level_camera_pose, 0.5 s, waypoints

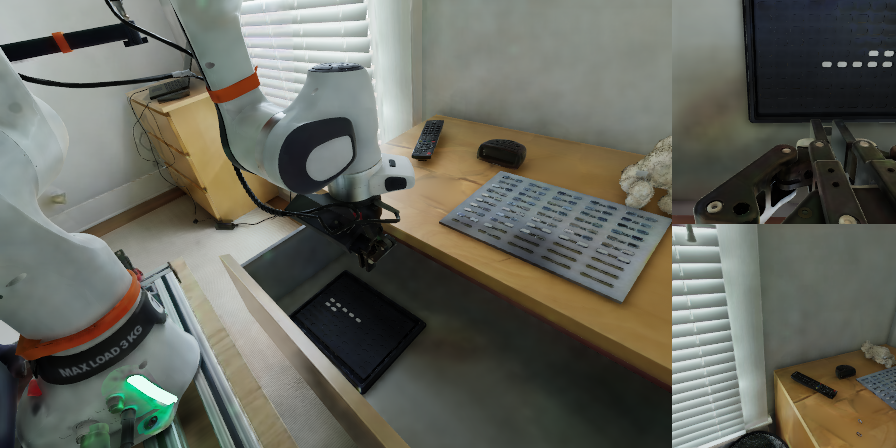R -11 437 442, 1 100 2, -68 0 74, 12. Camera 407, -10 60 79, 99 16 0
R497609361501600502432500574012

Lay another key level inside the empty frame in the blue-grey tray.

R514586356501600500433501575012
